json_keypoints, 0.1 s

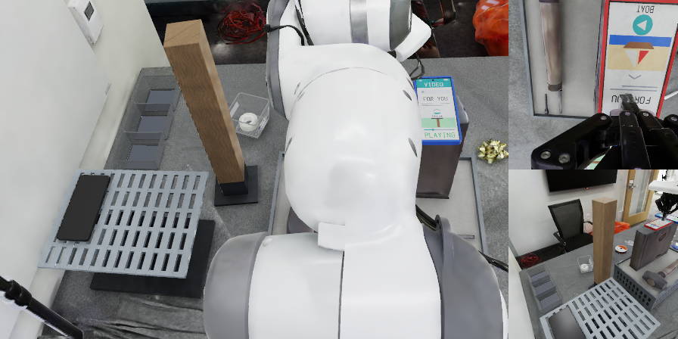R 593 -33 390, 0 -10 -100, 100 3 0, 1. Camera -10 4 1066, 55 21 -81, 13 -98 -16
{"arm": {"points": [592.2, -21.8, 509.1, 582.4, -33.7, 389.7, 603.0, -33.0, 389.7]}}

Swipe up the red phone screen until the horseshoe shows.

{"arm": {"points": [602.0, 22.2, 515.5, 591.9, -4.1, 398.4, 612.2, -3.6, 398.3]}}
